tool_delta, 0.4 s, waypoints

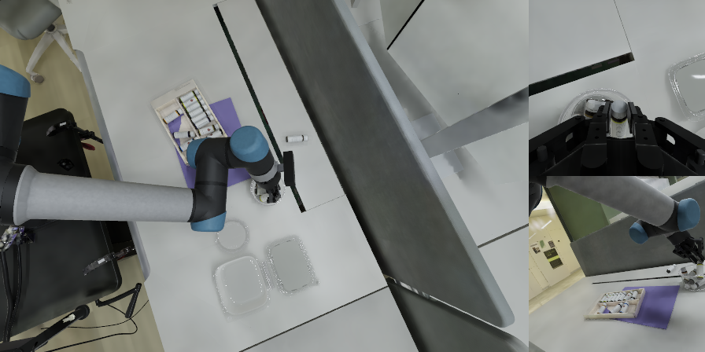R 37 774 87, 25 93 -26, 0 -27 -96, 20. Camera 887, 0 99 17, 100 0 0

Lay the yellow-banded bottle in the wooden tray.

R487473438504491491481
